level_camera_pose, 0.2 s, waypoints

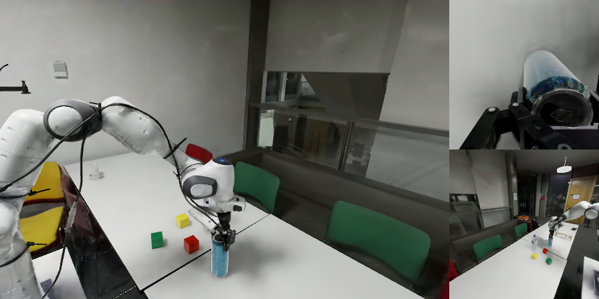R 0 619 725, 0 100 0, -67 0 74, 66. Camera 751, 1 31 95, 100 -3 0
R500655431500600500433500574066

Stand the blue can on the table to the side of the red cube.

R500655431500600500432499574065
